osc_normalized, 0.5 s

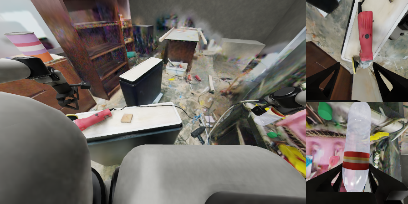R 354 -642 865, -3 -84 -55, 100 -3 -1, 58. L 401 493 843, 0 0 -100, -86 -51 0, 87. Base. Camera 63 61 1202, 70 -1 -71, 0 -100 1

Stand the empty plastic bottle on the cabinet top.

[0.033, 0.096, 0.160, 0.013, -0.003, -0.004, -0.10, 0.000, 0.000, 0.000, 0.000, 0.000, 0.000, -0.94, 0.000, 0.000, 0.000]
